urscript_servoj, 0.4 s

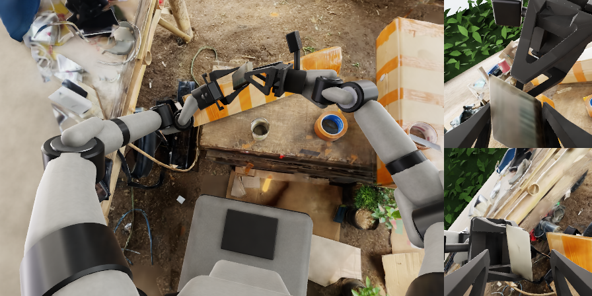R joints -33 30 -40 -91 73 33 -33, 505 68 350, 17 97 -19, 67 -25 -70, 57. L joints -52 38 -90 -62 33 -62 9, 496 99 338, 59 -81 8, -70 -55 -45, 46. Camera 162 28 919, 23 14 -96, 19 -98 -10
servoj([-0.5692, 0.5231, -0.6973, -1.5806, 1.2664, 0.5773, -0.5758]) # right
rq_move(93) # right
servoj([-0.9075, 0.6651, -1.5776, -1.0801, 0.5772, -1.0893, 0.1530]) # left
rq_move(126) # left

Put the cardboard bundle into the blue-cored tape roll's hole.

servoj([-0.5758, 0.4789, -0.7074, -1.5545, 1.2520, 0.5824, -0.5509]) # right
rq_move(90) # right
servoj([-0.8782, 0.7014, -1.5074, -1.1372, 0.5404, -1.0443, 0.1330]) # left
rq_move(247) # left
